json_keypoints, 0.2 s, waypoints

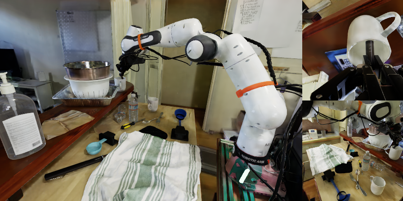R 811 -261 289, 42 -13 -90, 28 96 0, 14. Camera 208 629 519, 35 -86 -38, -92 -39 4
{"arm": {"points": [760.5, -246.0, 397.1, 806.6, -277.2, 289.5, 816.2, -245.0, 289.5]}}

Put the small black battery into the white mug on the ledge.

{"arm": {"points": [783.1, -249.9, 363.1, 827.5, -275.1, 254.1, 833.6, -256.1, 254.0]}}
